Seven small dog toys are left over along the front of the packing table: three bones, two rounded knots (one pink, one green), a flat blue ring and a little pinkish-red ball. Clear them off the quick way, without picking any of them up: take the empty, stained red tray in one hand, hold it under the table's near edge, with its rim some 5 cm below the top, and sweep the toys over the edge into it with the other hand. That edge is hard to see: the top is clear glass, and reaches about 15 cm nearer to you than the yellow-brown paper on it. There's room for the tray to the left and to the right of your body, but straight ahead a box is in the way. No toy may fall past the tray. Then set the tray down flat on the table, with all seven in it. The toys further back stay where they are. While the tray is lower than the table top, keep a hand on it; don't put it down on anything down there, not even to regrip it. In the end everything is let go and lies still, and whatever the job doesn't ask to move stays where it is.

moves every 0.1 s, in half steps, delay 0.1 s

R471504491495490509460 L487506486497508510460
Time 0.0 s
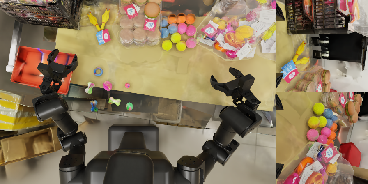C586 R606717294471558576593498536094e603725189 L413720322527528592596498472095e415742198

R444508483490482519460 L473512475494516519460
R434510480489480521460 L461516469491518523460
R434510482489478521460 L461518469489518523460
R432510480487478523460 L461516469491520523474
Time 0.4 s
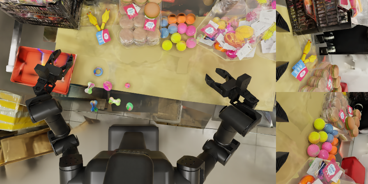C586 R595718291455558568587512547054e603725190 L408722317534536587592508461055e405738194

R434510480487480523460 L461516469491520523484
R432510480489478521464 L459520469491518523493
R432510480489478523478 L461518469491518523500
R432510480487478523491 L461518469491518523500
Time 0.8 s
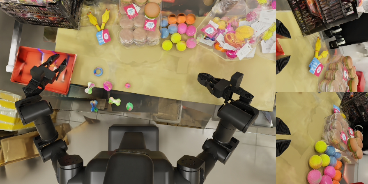C586 R579721286434553553574532560000e603725191 L401725310540548578581522445034e390731188

R432510482488480521500e504494504 L461516469491518523500
R432512480488480521500e506494503 L462518467491518523500
R440512477488480519500 L460516467491518523500
R437514474486480516500 L465514472491516521500
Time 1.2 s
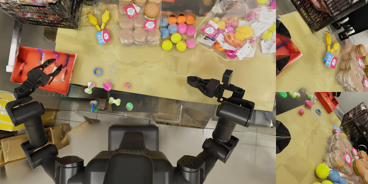C586 R566722282421547539560546566000e603725192 L395727304542557570570530435034e382725184

R433512472484480516500 L469512476492512519500
R439510475486482514500 L474512481494510515500
R439512473487484511500 L474510481494512513500
R435512468485484510500e514486502 L472510479494512515500
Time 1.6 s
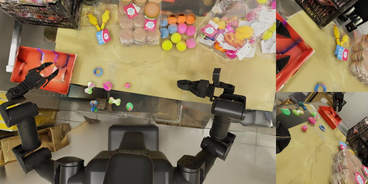C586 R553725276412541523545559567000e601725194 L390730300541566563559534427034e377719181

R441512469485484508500 L470510480494512515500
R445514469485484506500 L474510479494512515500
R440516465483484504500 L472510479494512515500
R442516465484486502500 L472510479494512515500
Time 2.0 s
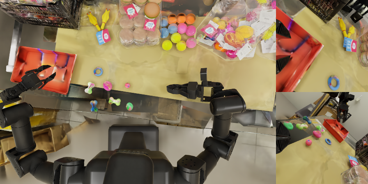C586 R540727269407537508533568565000e604722195 L386732295539572557547537420034e374714180

R446516463484486500500 L472510479494512515500
R444516459482486500500 L474510479494512515500
R446516459482486498500 L474508481494512515500
R449518458483486494500 L472510479494512515500
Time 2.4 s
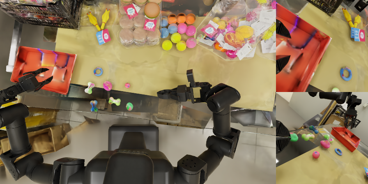C586 R528730261407536494526576560000e606719198 L381734291536579550535538415034e371710178

R449518456483486492500 L472508479494512515500
R451518458483488492500 L472510479494512515500
R449518456483488492500 L472508479494512515500
R449520454483488490500e500476532 L472510479494512515500
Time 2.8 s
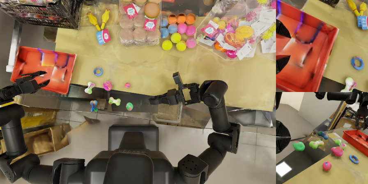C586 R517733252410539481525582552000e606715204 L376735287532584544523538410034e369707177

R449518454483486490500e502470534 L474508479494512515500
R451520456483488488500 L474508479494512515500
R449520454483488488500 L472508481494512515500
R449520454483488490500 L474508481494512515500e489472495
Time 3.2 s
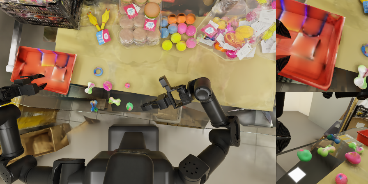C586 R507736242415542468526586544000e605711210 L372737283526589538510536407034e368703176

R447518454483486490500e487474545 L474508479494512515500e489470493
R447518454483486490500e483472546 L475508477494514515500
R453520454485488488500 L472510479494512515500
R453518456485488490500 L474508481494510515500
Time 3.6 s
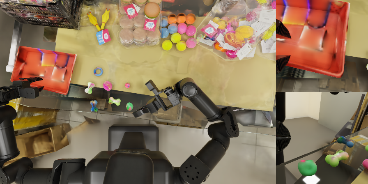C586 R496739232422543456529589536000e602707218 L367739278520593532497533406034e366699176

R458514463487490492500 L478506483494510513500
R465512472489492493500 L482504486497508510500
R475510477491494495500e481486526 L485504488497506508500
R478508481493494495500e485484522 L487504490497506506500e495480495
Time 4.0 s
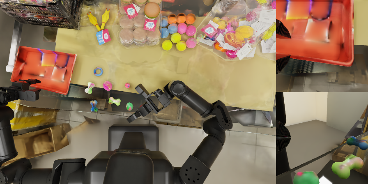C586 R488742225427543447531590530000e596707224 L364740275514595528488530405034e365697175

R487508488496496496500 L491502493497504506500e492480497
R491504493 L487502490497504508500
R494502497 L489504491497506508500
R495500495498498500500 L489502493497506506500
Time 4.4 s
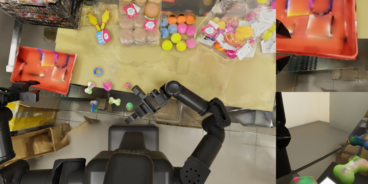C586 R486743223429543444532590528000e594706227 L362741274511596526483527405034e365695175

R495500495e497488510 L489502493497504506500
R494502497e499486510 L487502492497504506500
R496502498 L489502493499504506500
R496502496498498498500 L489502493499504508500
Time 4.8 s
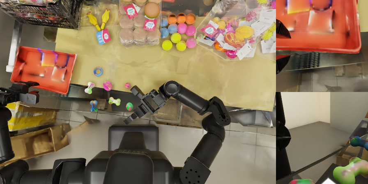C586 R484743222429542443532591527000e593704228 L360742272508597524479525406034e364694175

L495500493e496484496
Le496484498
hold
hold
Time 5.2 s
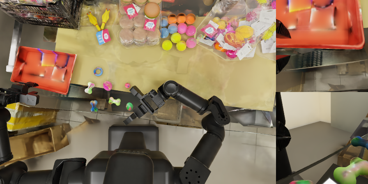C586 R484743222430542442533591527000e593704229 L359742271506597523477524406034e364692174

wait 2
L501524508
L501546512
L499554506
L500544504
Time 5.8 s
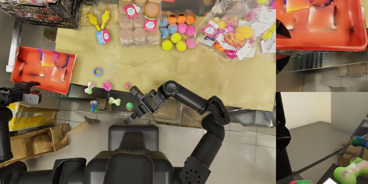C586 R484743222430542442533591527000e593704229 L359747273506597525477525406034e364692175

L500534504
L498528502
L498524502
L498520502
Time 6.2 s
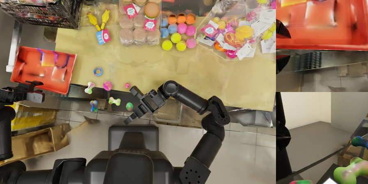C586 R484743222430542442533591527000e593704229 L360753274506597524477525406034e363690176

L498518502
L498516504
L498516502
L498512502
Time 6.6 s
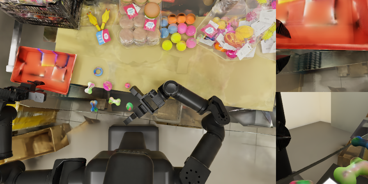C586 R484743222430542442533591527000e593704229 L360757275506597524477524406034e363690177

L498508500
hold
hold
hold
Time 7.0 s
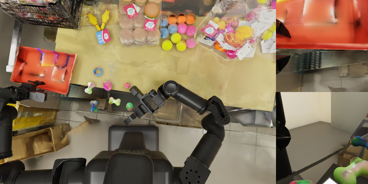C586 R484743222430542442533591527000e593704229 L360758275506597524477524406034e363689177

L498502500500500500466
L498500500500500500466
L500500500500500500474
L500500500500500500493
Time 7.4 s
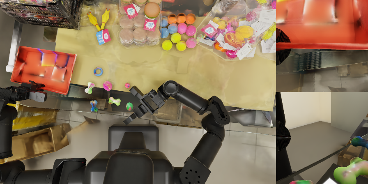C586 R484743222430542442533591527000e593704229 L359758275506597524477524406003e363689177

hold
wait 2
L500490500
L500482500
L502484504
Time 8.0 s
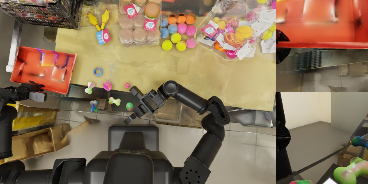C586 R484743222430542442533591527000e593704229 L359758274505597523477523406003e363689177

L503488506
L504492504
L504492504
L502494504
L502494504
L502496504
L502496504
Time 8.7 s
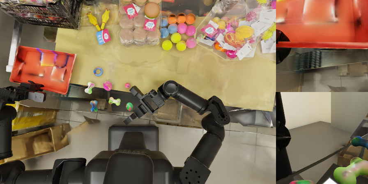C586 R484743222430542442533591527000e593704229 L359756275506597523477524406003e363689177

hold
hold
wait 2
R500528500 L501500470
R500558500 L505500442
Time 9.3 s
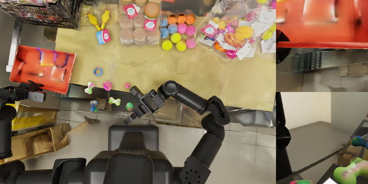C586 R484744222430543442533590527000e592705229 L359755274505597523476524406003e364691176

R498570500 L506504428
R494566503 L506498430
R482540518 L506498428
R470516533e469492527 L506500428500498500497
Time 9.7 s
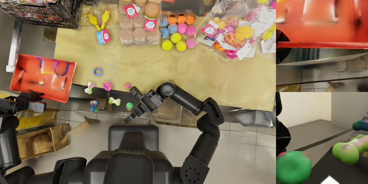C586 R483757223431543442533590527000e588710228 L360755261506597523477524406003e368702164

R460502548e457478541 L504500428
R459504558 L505500426
R457502559 L505500426e524502434
R455502559 L505502426e524492432
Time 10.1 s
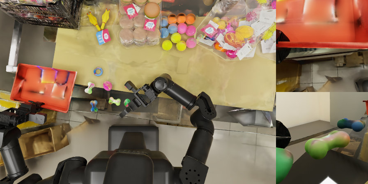C586 R475758232430542442532591527000e578708235 L362755247506597524477525406003e374708152

R455500559 L505502424
R455500557e436464535 L505502422498498500497
R469496543e461462528 L505500424
R485498528 L505500426e530476435
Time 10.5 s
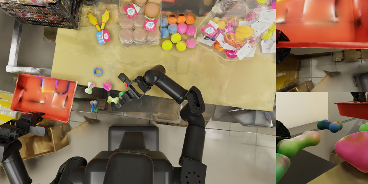C586 R466757242430541441532591526000e566704241 L363755232505597524478524406003e380707139

R497472512502506498500 L505502426e530468435
R500444500502510500500 L503502420
R508434503502514502500 L503502420
R510438503500516502500e563468493 L505500424498496500497
